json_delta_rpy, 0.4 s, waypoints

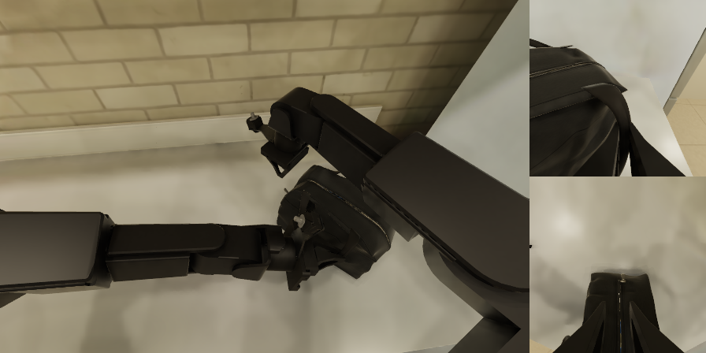R 696 -157 145, 3 3 -100, 73 -68 0, 23. L 489 -231 146, -1 -97 -26, -99 -2 11, 8. Base. Camera 340 -92 569, 63 -4 -78, -6 -100 0

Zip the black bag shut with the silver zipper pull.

{"right": {"position": {"x": 2.1, "y": 1.1, "z": -11.9}, "rotation": {"roll": -0.8, "pitch": 1.1, "yaw": -0.2}, "grip": 0.24}, "left": {"position": {"x": 0.0, "y": 0.0, "z": 0.1}, "rotation": {"roll": 0.0, "pitch": 0.0, "yaw": 0.1}, "grip": 0.00}}
